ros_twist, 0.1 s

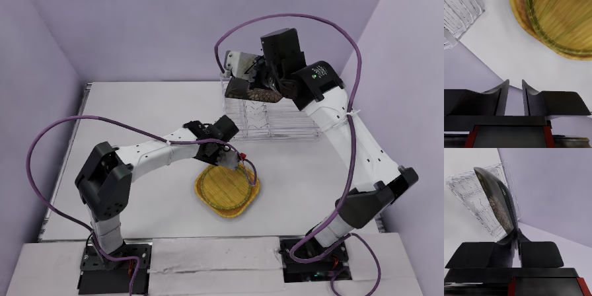R 408 -160 375, 81 14 -56, 58 -17 80, 5. L 331 57 117, 47 4 -88, -83 35 -43, 31. Camera -123 2 852, 52 -3 -85, -3 -100 2

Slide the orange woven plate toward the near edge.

right_twist: {linear: {x: 0.000, y: -0.005, z: -0.011}, angular: {x: -0.19, y: 0.05, z: 0.08}}
right_gripper: {position: 0.000}
left_twist: {linear: {x: -0.018, y: -0.144, z: -0.032}, angular: {x: 0.07, y: 0.00, z: -0.38}}
left_gripper: {position: 0.031}
